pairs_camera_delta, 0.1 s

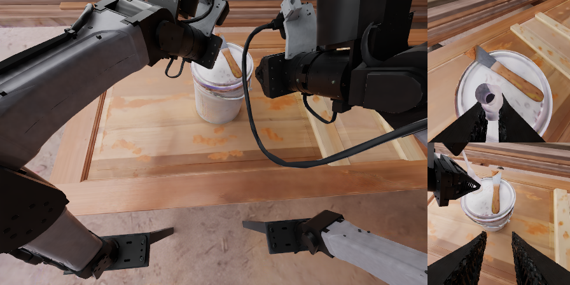R 113 -151 360, -27 -39 88, 94 -29 16, 39. L -4 -239 446, 40 -31 86, 84 51 -21, 13. Camera 558, 3 -40 -92

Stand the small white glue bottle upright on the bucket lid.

R: rotation rx=+0.1 ry=+0.0 rz=+0.0 grip=+1 | L: position x=+0 y=+7 z=+18 rotation rx=-1.8 ry=-0.9 rz=+0.3 grip=-13
